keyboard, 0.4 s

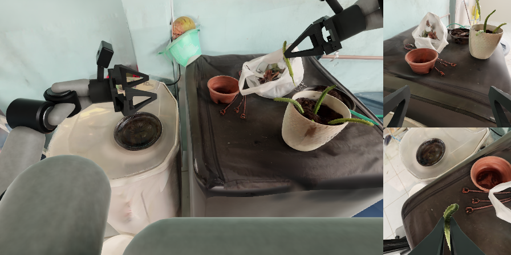R 238 205 453, -73 64 22, 44 20 88, 6. L -114 276 418, 92 14 36, 36 0 -93, 89. Base. Camera 471, 0 72 70, 100 1 0

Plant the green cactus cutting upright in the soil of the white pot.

R> d49 r2 w7 i3 j7 x2 L> x1
